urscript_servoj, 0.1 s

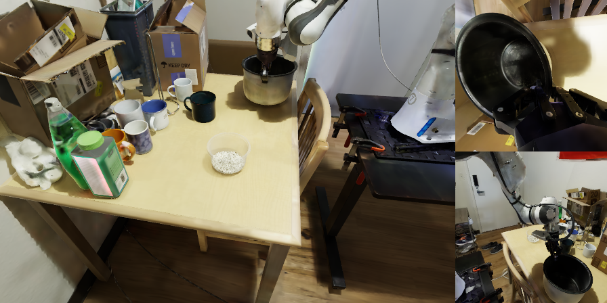R joints -9 19 -2 -125 -32 141 20, 536 -158 134, -4 -34 -94, 9 94 -34, 16. Camera 577 784 590, 9 -73 -68, -99 -12 0
servoj([-0.1484, 0.3323, -0.0421, -2.1887, -0.5546, 2.4629, 0.3497])
rq_move(207)

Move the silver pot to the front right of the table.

servoj([-0.1493, 0.3571, -0.0476, -2.1647, -0.5610, 2.4713, 0.3600])
rq_move(254)
